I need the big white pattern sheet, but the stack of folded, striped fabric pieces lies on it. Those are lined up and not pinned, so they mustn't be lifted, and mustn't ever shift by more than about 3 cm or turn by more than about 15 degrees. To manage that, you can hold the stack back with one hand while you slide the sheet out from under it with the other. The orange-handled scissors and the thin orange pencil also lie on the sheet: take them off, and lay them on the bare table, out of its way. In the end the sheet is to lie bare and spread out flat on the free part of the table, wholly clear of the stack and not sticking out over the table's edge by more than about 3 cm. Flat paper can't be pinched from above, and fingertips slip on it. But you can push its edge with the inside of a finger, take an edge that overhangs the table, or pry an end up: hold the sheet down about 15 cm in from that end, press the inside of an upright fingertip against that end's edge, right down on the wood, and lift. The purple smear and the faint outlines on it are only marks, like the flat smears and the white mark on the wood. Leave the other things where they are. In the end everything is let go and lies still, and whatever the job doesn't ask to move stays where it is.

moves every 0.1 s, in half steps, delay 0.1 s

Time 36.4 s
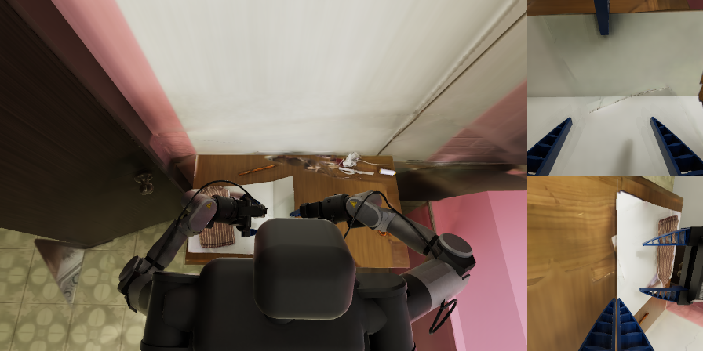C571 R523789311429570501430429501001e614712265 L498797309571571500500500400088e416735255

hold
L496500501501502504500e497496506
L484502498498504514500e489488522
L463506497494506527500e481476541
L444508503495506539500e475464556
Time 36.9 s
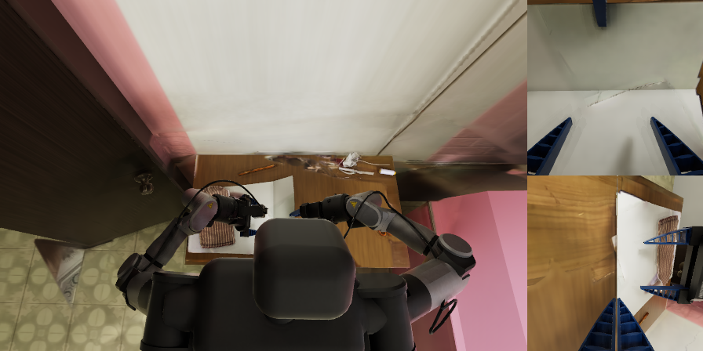C571 R523789311429570501430429501001e614712265 L495798308565576497498498400088e415733257

L425506514500502548500e472456562
L414498523503498550500e474452560
L413492532506494546500e477452554
L428488532509492537500e481458541
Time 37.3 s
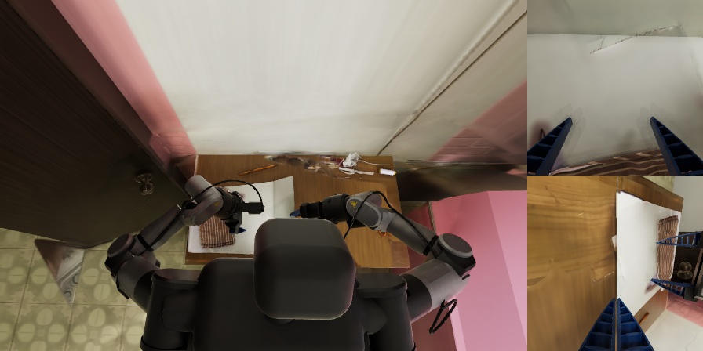C571 R523789311429570501430429501001e614712265 L478799311536593497502496400088e410725268

L454490520507496523500e489474524
L483494510503500508500e495490509
L498498502
hold
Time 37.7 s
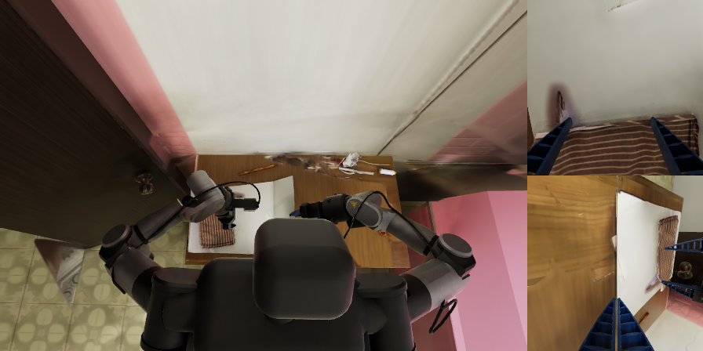C571 R523789311429570501430429501001e614712265 L470797314522597501505500400088e408720273

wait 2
L500504502
L500508500
L500512498
L500514498e492480515
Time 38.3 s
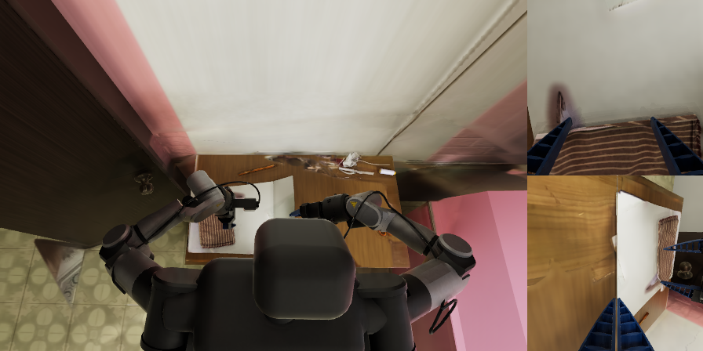C571 R523789311429570501430429501001e614712265 L470798315522597501505500400088e408720273

L500514498e490476519
L494512501
L500512498
L500512500
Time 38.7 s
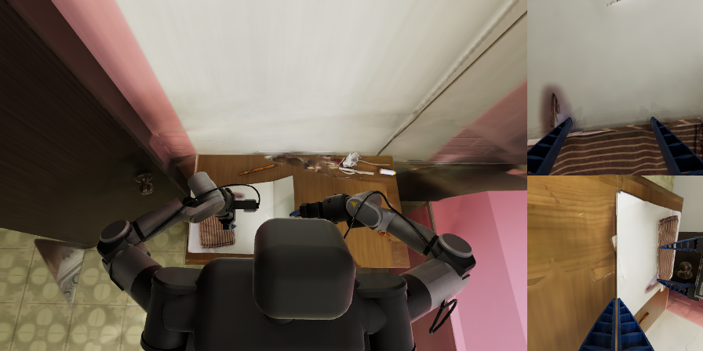C571 R523789311429570501430429501001e614712265 L470801314522597501505500400088e407718275

L500512498500498500500
L500510498e497490508
L502510498e497488510
L496508503
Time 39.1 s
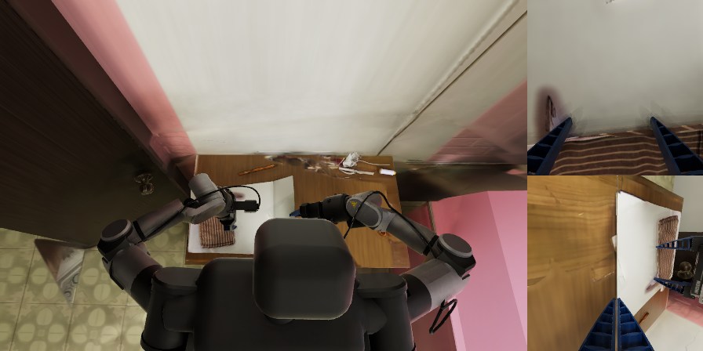C571 R523789311429570501430429501001e614712265 L471803314523597502506500400088e407718275

L498508500
L500506500
L500508500
L500508500
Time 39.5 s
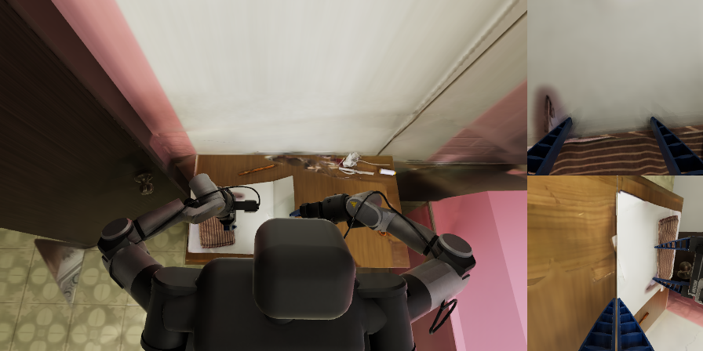C571 R523789311429570501430429501001e614712265 L470804314522597502506500400088e407717276

L500500500
hold
hold
hold
hold
L500498500
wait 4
R506500501
R512500500
R520500499
